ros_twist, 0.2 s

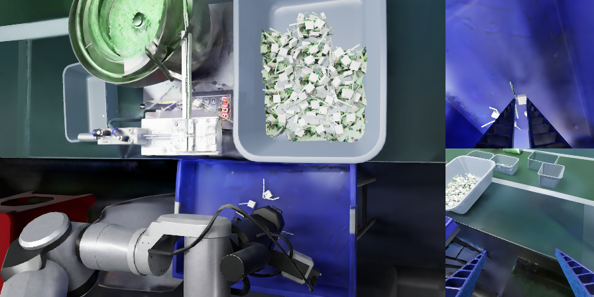R 231 -410 199, 73 32 -60, 39 -92 -2, 103. L 155 78 -5, -4 -7 -100, -91 42 0, 18. Camera 301 -201 856, 2 41 -91, 1 -91 -41

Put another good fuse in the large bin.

right_twist: {linear: {x: 0.000, y: 0.000, z: 0.000}, angular: {x: 0.00, y: 0.00, z: 0.00}}
right_gripper: {position: 0.103}
left_twist: {linear: {x: 0.311, y: -0.180, z: 0.335}, angular: {x: -0.41, y: -0.38, z: -0.01}}
left_gripper: {position: 0.000}
